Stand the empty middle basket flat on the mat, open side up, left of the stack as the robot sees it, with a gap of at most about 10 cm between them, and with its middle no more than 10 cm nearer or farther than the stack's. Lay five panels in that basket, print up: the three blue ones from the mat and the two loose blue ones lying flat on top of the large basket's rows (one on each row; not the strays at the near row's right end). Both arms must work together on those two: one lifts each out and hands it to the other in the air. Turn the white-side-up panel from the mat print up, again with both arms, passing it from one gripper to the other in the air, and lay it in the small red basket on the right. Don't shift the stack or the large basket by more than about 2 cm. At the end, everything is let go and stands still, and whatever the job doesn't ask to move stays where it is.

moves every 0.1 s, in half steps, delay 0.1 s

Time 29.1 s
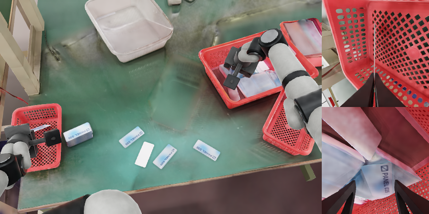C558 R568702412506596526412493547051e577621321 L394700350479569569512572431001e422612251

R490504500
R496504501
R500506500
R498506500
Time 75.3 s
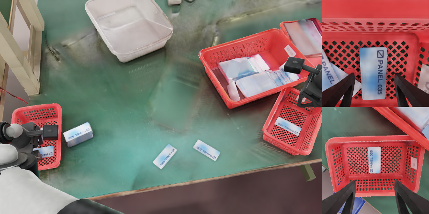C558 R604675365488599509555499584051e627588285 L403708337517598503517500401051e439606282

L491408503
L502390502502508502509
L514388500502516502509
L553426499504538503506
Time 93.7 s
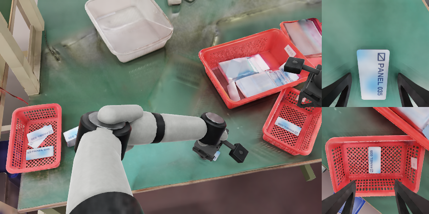C558 R604675365488599509555499584051e627588285 L536712340500600500444500417059e474611303

L496502501500498500496
L498506502
L498506502500498500489
L498504502500498502492
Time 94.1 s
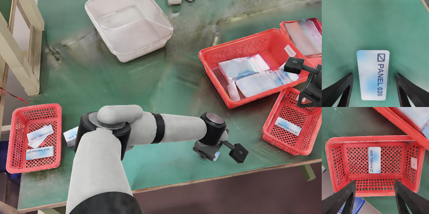C558 R604675365488599509555499584051e627588285 L536713340501600500444500417054e474611303

L496504501500498502494
L494504499
L494504499
L494504499
L494504499500500500460
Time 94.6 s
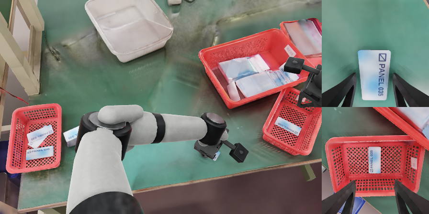C558 R604675365488599509555499584051e627588285 L536713340500600500444500417047e474611303

L494504499500500500460
L496504499500500500467
L496502499500498500467
L496502499500500502467
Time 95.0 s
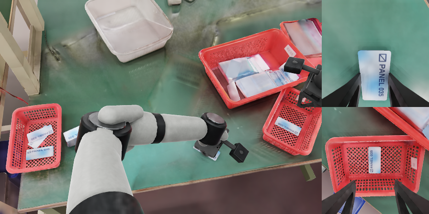C558 R604675365488599509555499584051e627588285 L537713340500600500444501417035e474611303

L496504499
L496504499
L494504499
L494504499
L494504499
L496504499
L496504499
L494504499
L494504499
L496504499
L494492499
L494478499
L492442501500498500490
L491410503
L452398510502492500490
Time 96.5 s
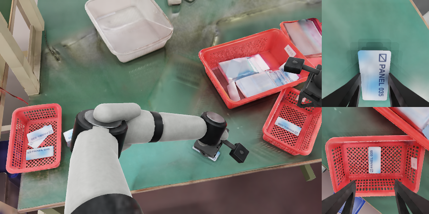C558 R604675365488599509555499584051e627588285 L536707338500600499444500417035e471607303

L409404508502484500490
L364438508500478502490
L350464510502474502490
L353476504502476500490
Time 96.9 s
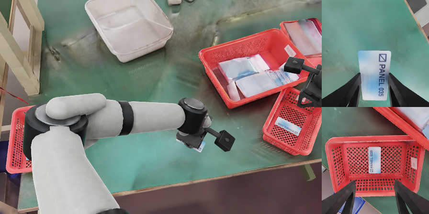C558 R604675365488599509555499584051e627588285 L518693339500600500453500412035e457594296

L358476499500478500490
L356478501500476500490
L355478503502476500490
L358478499502476498490
